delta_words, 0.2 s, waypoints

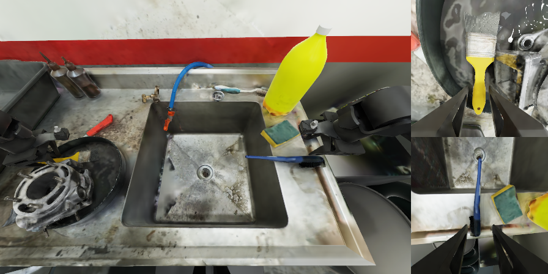R 301 356 181, -15 99 9, 3 -8 100, 45. L -484 428 162, 5 99 -11, 37 -12 -92, 39. Base. Camera 768, 0 86 50, 100 0 0

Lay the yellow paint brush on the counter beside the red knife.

R away 1 tipaway 0 open 1 L right 3 down 1 away 2 cw 1 close 39 B500500500
